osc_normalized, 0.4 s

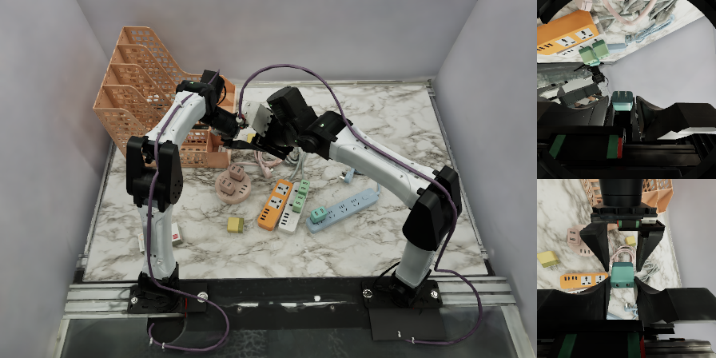R 352 25 219, 52 50 -69, 85 -37 38, 41. L 373 50 198, -12 -81 -57, 85 -38 36, 57. Camera -180 46 948, 50 -1 -87, -2 -100 0

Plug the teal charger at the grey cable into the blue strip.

[-0.003, -0.059, -0.033, -0.023, 0.051, -0.037, 1.00, 0.015, 0.058, 0.020, -0.001, -0.005, -0.002, -0.34]
